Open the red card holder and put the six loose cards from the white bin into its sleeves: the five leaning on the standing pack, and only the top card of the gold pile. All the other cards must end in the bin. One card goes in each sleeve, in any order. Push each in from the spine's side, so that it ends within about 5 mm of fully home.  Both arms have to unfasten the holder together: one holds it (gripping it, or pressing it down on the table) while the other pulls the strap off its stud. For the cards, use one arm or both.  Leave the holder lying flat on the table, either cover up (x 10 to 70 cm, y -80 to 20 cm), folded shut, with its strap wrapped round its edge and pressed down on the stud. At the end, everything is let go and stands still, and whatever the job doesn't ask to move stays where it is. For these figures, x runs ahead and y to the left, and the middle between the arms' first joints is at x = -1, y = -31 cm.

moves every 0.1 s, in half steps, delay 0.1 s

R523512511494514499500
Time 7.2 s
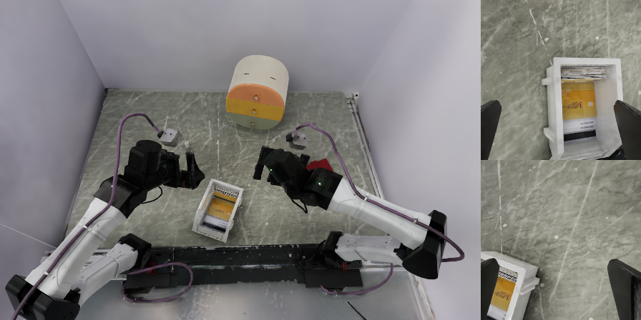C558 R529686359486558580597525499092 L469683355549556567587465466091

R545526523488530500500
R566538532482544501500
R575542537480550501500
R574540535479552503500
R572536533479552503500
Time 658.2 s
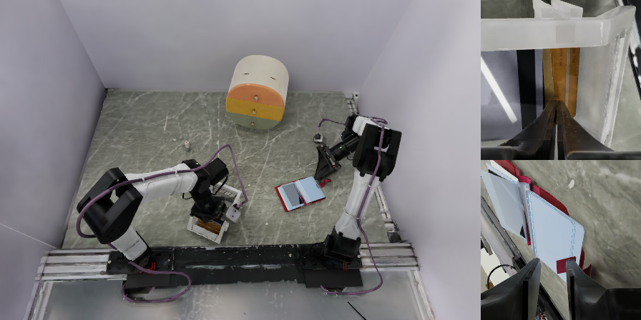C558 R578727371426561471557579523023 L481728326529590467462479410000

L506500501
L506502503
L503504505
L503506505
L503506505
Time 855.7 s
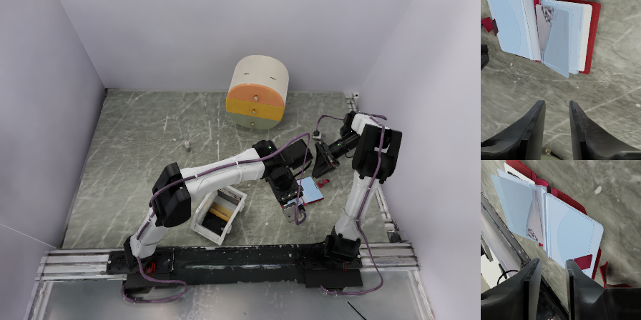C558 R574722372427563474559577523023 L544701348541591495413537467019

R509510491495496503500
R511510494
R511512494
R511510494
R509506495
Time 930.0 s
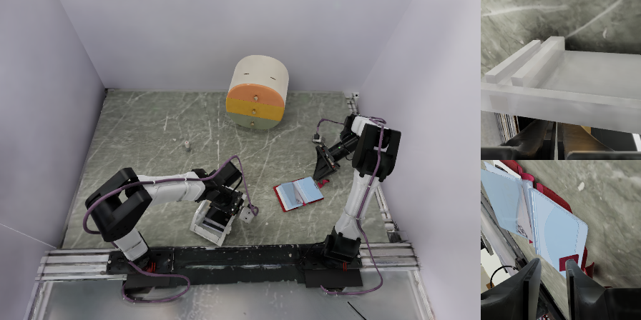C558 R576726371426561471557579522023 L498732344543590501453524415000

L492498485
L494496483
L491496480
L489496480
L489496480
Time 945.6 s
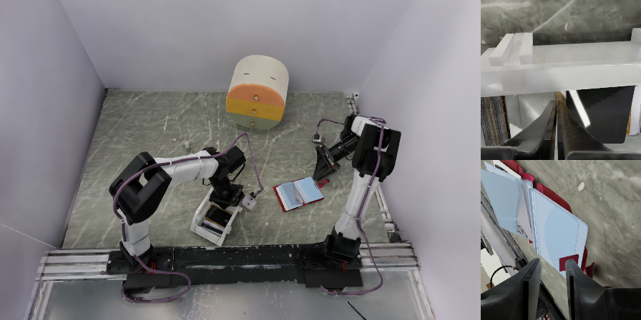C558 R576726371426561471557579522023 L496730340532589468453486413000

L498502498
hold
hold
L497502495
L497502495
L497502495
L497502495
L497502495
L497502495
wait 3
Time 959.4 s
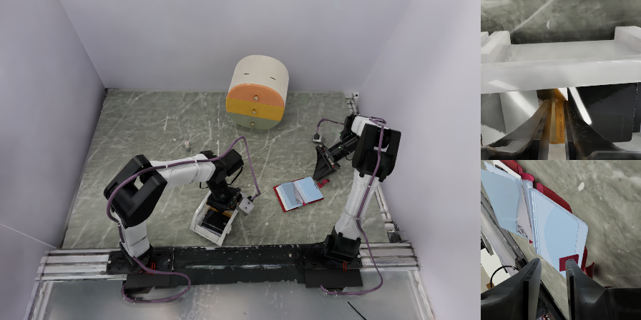C558 R576726371426561471557579522023 L494730337532589468452486413010

L500500500500500500506
hold
hold
hold
L500500500500500500510
L500500500500500500510
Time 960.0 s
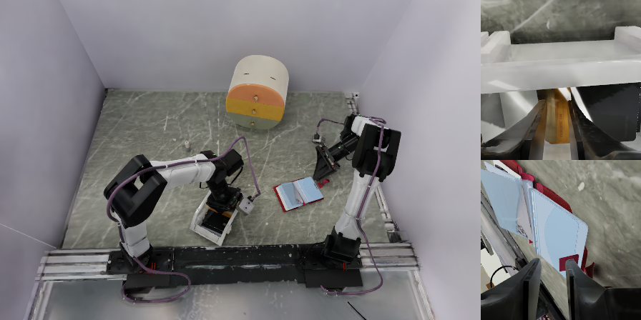C558 R576726371426561471557579522023 L494730337532589468452486413017

L500500500500500500507
hold
hold
hold
L500500500500500500509
L500500500500500500509
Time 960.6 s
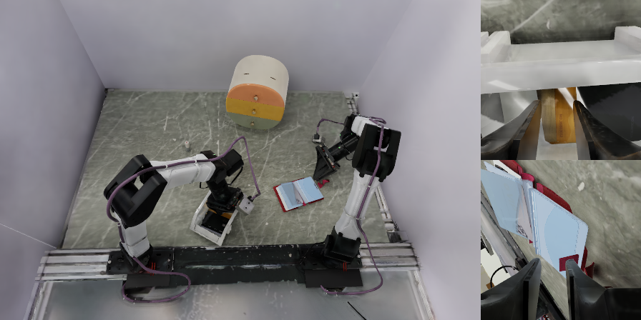C558 R576726371426561471557579522023 L494730337532589468452486413026

L500500500500500500507
hold
hold
hold
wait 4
L498496500500500500483
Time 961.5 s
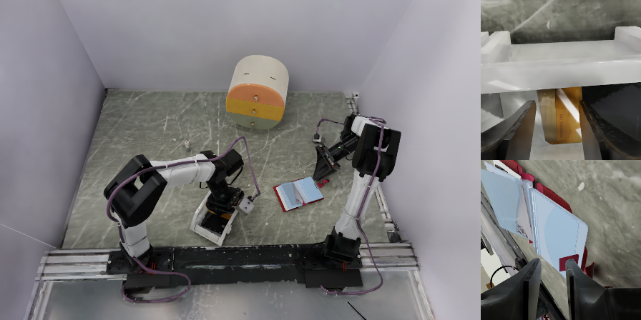C558 R576726371426561471557579522023 L494730337532589468452486413034

L498494498498500500483
L497494495500500500479
L495494491498500500491
L496496487498500502485
L496496485498500502490
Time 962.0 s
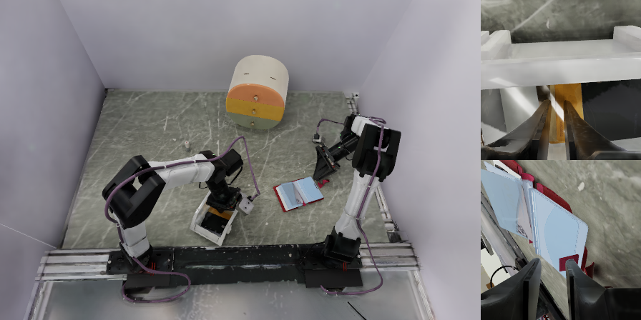C558 R576726371426561471557579522023 L494729337533589469452487413004

L495498481
L493500481
L494502487
L497504493
L498504498
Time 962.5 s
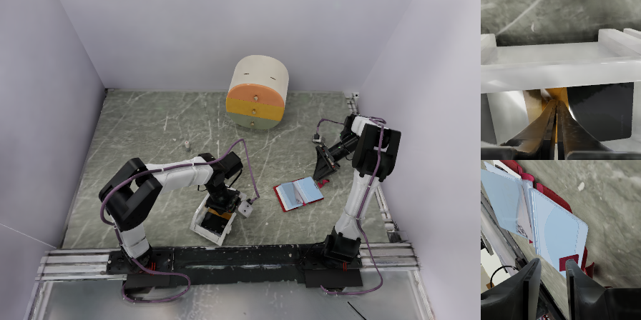C558 R576726371426561471557579522023 L493729334532589468452486413000

L500504498
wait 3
L500504500
L500504498
hold
hold
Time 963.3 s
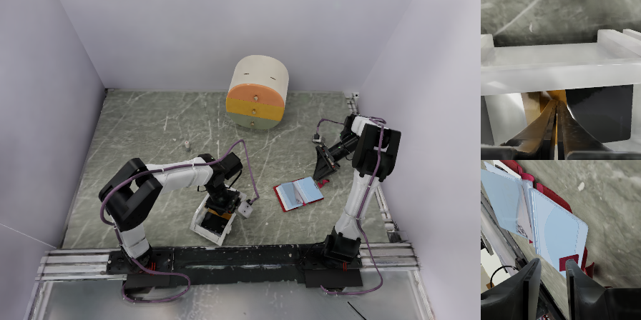C558 R576726371426561471557579522023 L493730334532589468452486413000

hold
hold
L500502500500500500514
L500502500500500500508
L498502500500500500507
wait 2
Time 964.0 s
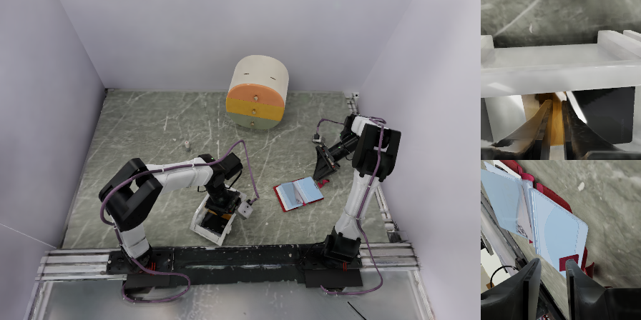C558 R576726371426561471557579522023 L493730334532589468452486413007

hold
hold
L500500500500500500507
L500500500500500500507
L498500500500500500505
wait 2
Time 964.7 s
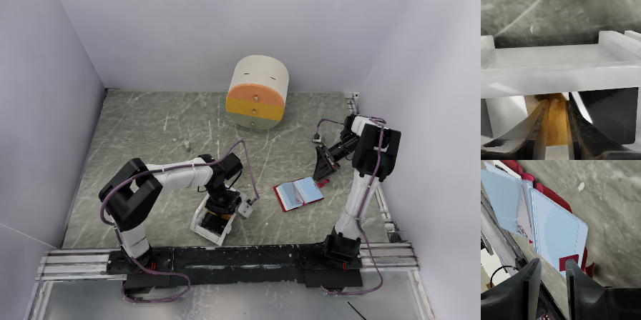C558 R576726371426561471557579522023 L493730334532589469452487413013

hold
L498500498498500502508
L498500498498500502508
L498500498498500502506
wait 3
L502500500500500500507
L502500500500500500507
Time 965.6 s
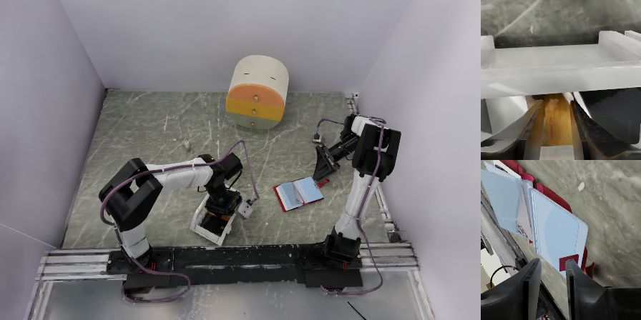C558 R576726371426561471557579522023 L493730334532589469452487413022

L502500500500500500505
hold
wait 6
L502500502500500500505
L502500502500500500505
hold
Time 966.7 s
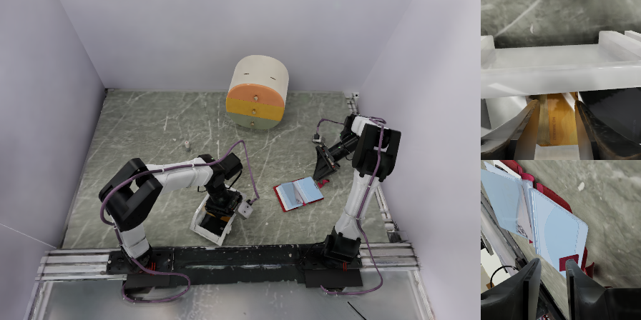C558 R576726371426561471557579522023 L493730334532589469452487413029

hold
hold
hold
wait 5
L500500500500500500508
L500500500500500500508
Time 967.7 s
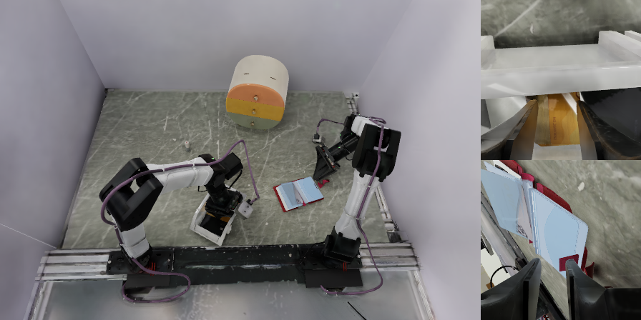C558 R576726371426561471557579522023 L493730334532589468452486413033

L500500500500500500505
hold
hold
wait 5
L498500500500500500492
L498500500500500500492
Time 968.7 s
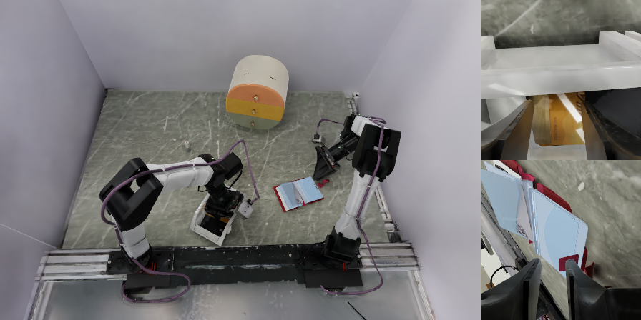C558 R576726371426561471557579522023 L493730334532589468452486413036

L500500500500500500494
hold
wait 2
L500500500500500500491
L500500500500500498491
L500500500500500498494
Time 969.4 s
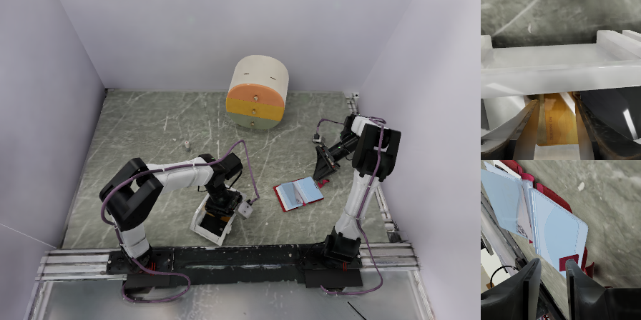C558 R576726371426561471557579522023 L493730334532589468452486413023

hold
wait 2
L500500498500500500491
L500500500500500500491
L500500500500500500493
hold
